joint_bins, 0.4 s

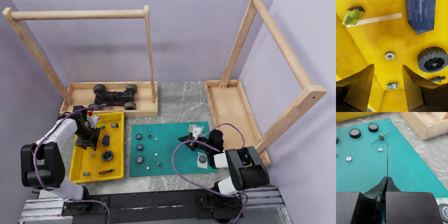R joints 6 85 12 57 -54 -20, 279 -144 88, 48 86 -15, 88 -47 11, 1. L joints 1 93 60 -51 2 12, 270 321 60, 13 -2 -99, -17 -99 0, 47. Camera -156 -49 972, 57 -3 -82, -5 -100 1

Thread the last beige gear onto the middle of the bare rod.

128 128 128 128 128 128 0 128 128 129 127 127 128 138
